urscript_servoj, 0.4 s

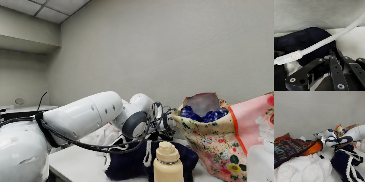R joints -13 74 28 -52 -48 155 -152, 917 32 36, 60 0 -80, -7 -100 -5, 9. Camera -74 -425 437, 79 61 -2, 61 -79 -6
servoj([-0.2355, 1.2838, 0.4803, -0.9123, -0.8305, 2.6977, -2.6584])
rq_move(230)

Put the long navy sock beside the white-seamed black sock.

servoj([-0.3416, 1.0249, 0.4540, -1.1734, -0.8793, 2.7019, -2.6022])
rq_move(255)
